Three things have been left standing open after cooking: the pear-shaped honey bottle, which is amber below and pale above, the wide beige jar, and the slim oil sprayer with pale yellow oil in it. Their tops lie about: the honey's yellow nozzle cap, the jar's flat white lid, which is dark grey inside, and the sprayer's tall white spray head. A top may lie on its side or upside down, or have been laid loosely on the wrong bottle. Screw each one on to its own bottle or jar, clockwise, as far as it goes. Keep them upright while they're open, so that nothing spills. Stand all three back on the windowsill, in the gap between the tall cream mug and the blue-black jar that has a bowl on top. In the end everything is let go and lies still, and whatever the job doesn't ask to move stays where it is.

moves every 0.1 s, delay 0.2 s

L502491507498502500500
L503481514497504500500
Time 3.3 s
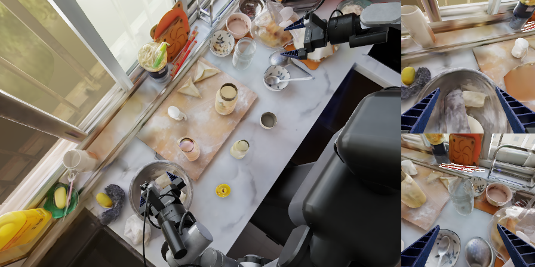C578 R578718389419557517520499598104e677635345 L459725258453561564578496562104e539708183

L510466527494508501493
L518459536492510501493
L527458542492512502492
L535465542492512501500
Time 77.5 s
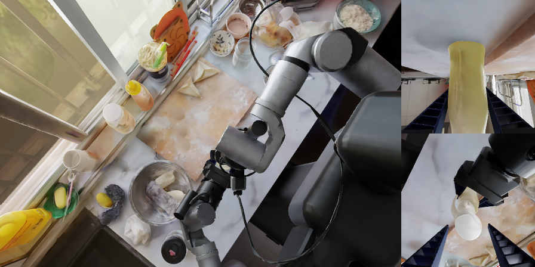C578 R525714278501600500400501494071e565625325 L526747281539559570413500549061e521689171

R513477539 L497475500501499500490
R519488551 L496465500501497500490
R522494558 L487456497501491501490
R522495559 L480450494501485501490
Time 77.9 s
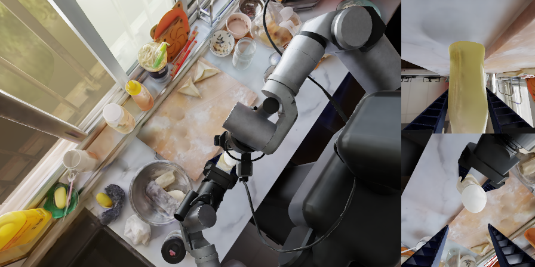C578 R530705293500600499400500495071e574620336 L526739280539559571412502547061e521683168

R523495560 L467453494501482501490
R523495560 L457459495502482501490
R522495558 L446468496501480501490e502477489
R521495557 L442475498500480501490
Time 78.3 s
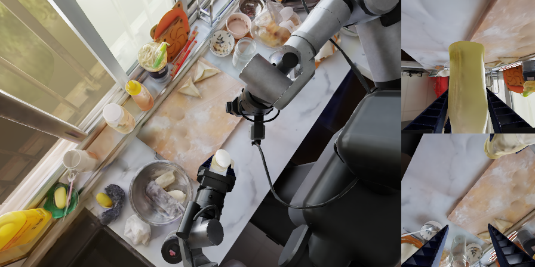C578 R539702319500600499400500494071e590619352 L513720277520559578403502524061e520670160

R516496544 L439480500501480502490
R511498531 L435484501501480502490
R505499515 L435488503501480501490
R501500505 L435491504501480501490
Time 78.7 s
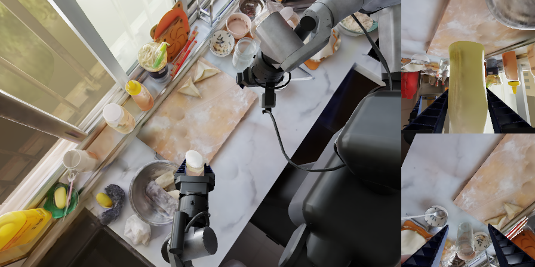C578 R546701337500600499400500494071e603619360 L489713276496559581400502494061e518663159

Re501492497 L436495506501481501490
Re501491496 L435496508501481501490
R499498501 L436499510501480501490
L437501511501480501490e489538531
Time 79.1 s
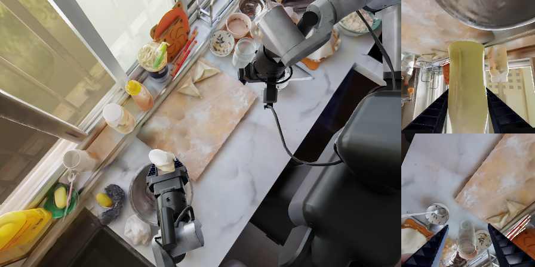C578 R547701339500600500400500494071e605619361 L462712277473560576407503465061e513665165

L439503513501481500490e489540538
L438504514502480500490
L439508516502480501490
L442512518501481500490
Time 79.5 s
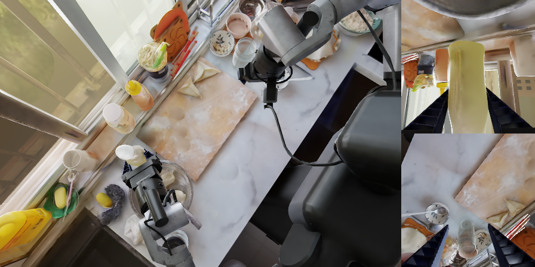C578 R547701338500600500400500494071e605618360 L440715281454560566419502442061e508677177

L444516521501483500490
L446518523501485500490e494512568
L453524525501490500490e496503567
L457525527501494500490
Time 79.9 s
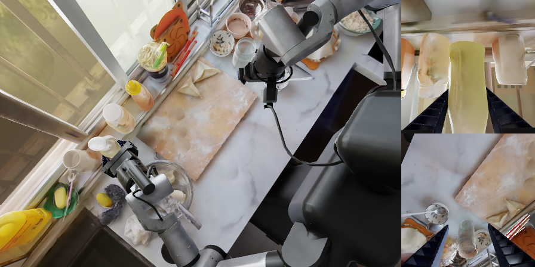C578 R546700338500600500400500495071e606618360 L413724289437560550439502421061e504685203

L470524516500496500490
L484520508
L492515502
L496509501
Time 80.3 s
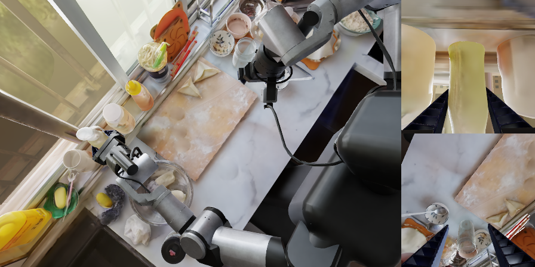C578 R546700338500600500400500495071e606617360 L402734297435559547443503418061e503683223

L498503501
L498500501
hold
hold
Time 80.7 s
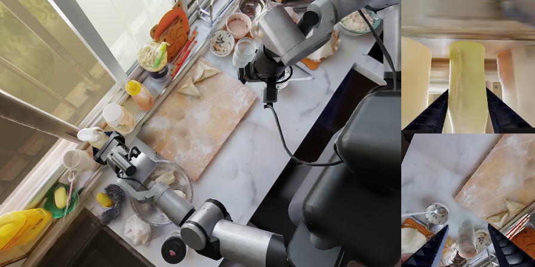C578 R546700338500600500400500495071e606617360 L401738297435559547444503418061e503682229

L500500500500500500514
L500500500500500500512
L500500500500500500510
hold
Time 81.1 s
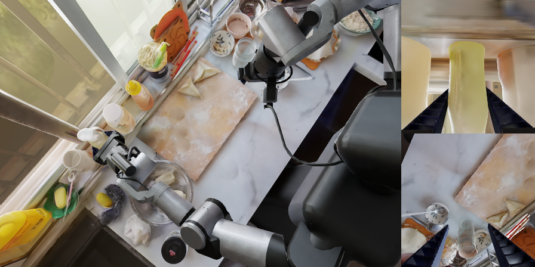C578 R546700338500600500400500495071e606617360 L401738297434559547444503418067e503682229

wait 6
L505493497
L509486493
L517471487
L524461484
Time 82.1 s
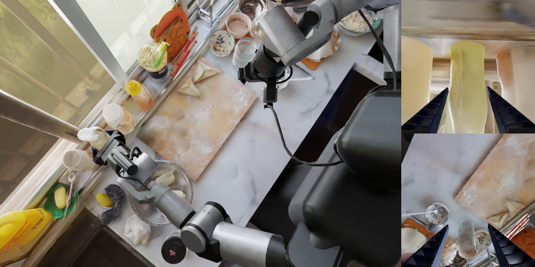C578 R546700338500600500400500495071e606617360 L403736296435560546444503417072e503684222

L527455483
L529454483
L528455482e506505470
L527457483e506503476
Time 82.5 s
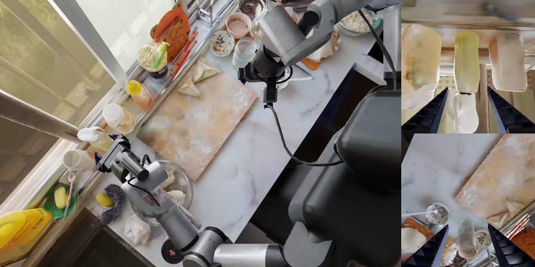C578 R546700338500600500400500495071e606617360 L414720288435560546444503417072e504687206

L520467487
L513476491
L507489495
L501495498
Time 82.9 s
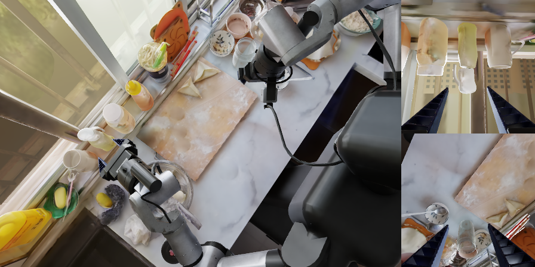C578 R546700338500600500400500495071e606617360 L422707283435559547444503417072e506688198

hold
hold
hold
hold
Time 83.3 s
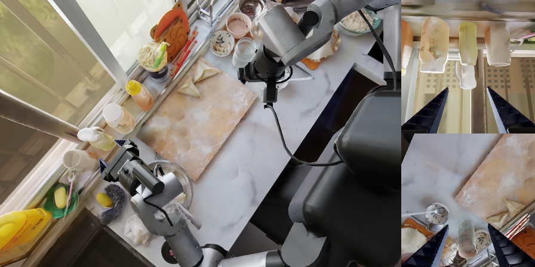C578 R546700338500600500400500495071e606617360 L423705282435559547443503418072e506687196

hold
hold
hold
hold
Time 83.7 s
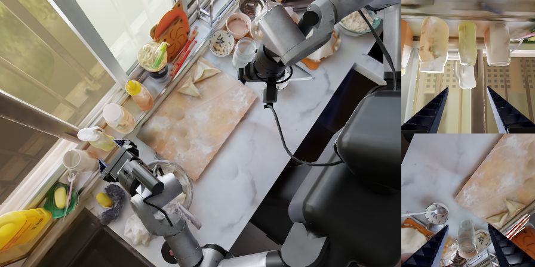C578 R546700338500600500400500495071e606617360 L423705282435559547443503418072e506687196

hold
hold
hold
hold
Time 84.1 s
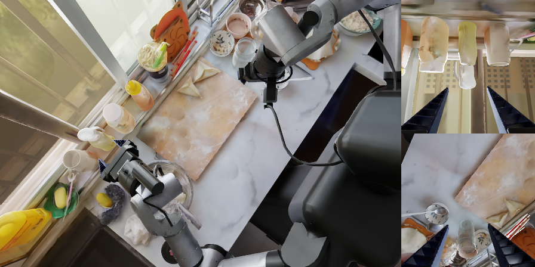C578 R546700338500600500400500495071e606617360 L423705282435559547443503418072e506687196

hold
hold
hold
hold
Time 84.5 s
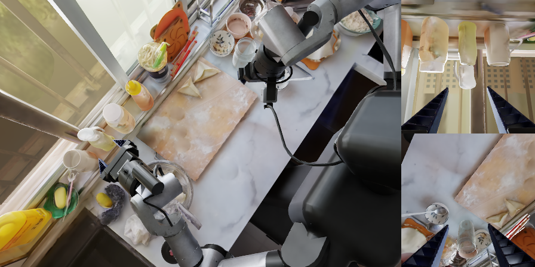C578 R546700338500600500400500495071e606617360 L423705282435559547443503418072e506687196

done
